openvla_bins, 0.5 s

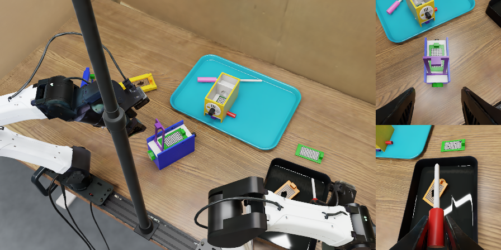R 317 202 931, 2 -21 98, 93 37 6, 15. L -134 -9 985, 57 13 81, 53 69 -49, 48. Camera 1067, -1 -56 -83

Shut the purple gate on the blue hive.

128 128 128 128 128 128 0 134 131 138 128 128 130 140
